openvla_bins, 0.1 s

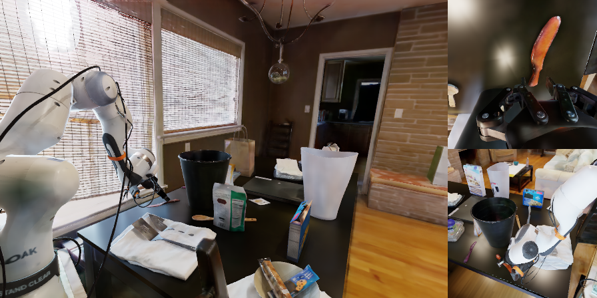R -309 262 1167, 48 74 48, -54 -18 82, 46. Camera 534, 3 -98 -20

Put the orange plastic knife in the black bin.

128 130 128 128 128 128 130
